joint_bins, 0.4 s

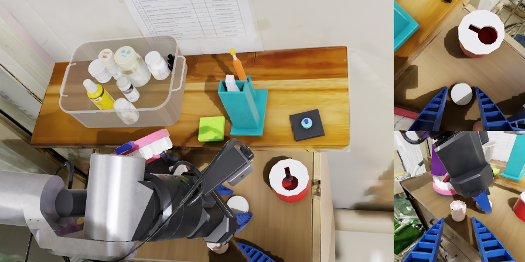R joints -31 -66 88 -141 55 47 1, 277 -21 -3, 68 67 -30, 70 -71 0, 47. L joints -82 48 -76 -118 -119 -65 -138, 370 -15 -16, 31 -32 -90, -72 -69 0, 49. Camera 151 -195 717, 42 31 -85, 14 -95 -28

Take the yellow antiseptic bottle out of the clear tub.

128 128 128 128 128 128 128 118 121 140 136 113 140 120 126 126
